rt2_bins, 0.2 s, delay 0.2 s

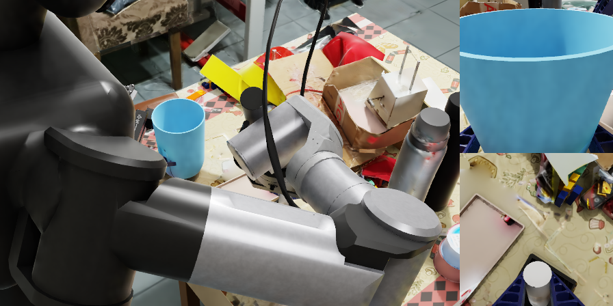R 389 -69 85, 40 29 -87, 58 -81 -1, 24. L 314 171 62, 70 -71 -13, -71 -70 0, 87. Camera -103 -550 875, 42 56 -71, 80 -60 0

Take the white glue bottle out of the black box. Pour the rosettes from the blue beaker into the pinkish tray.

0 136 120 146 115 144 128 213 120 112 144 118 144 125 71
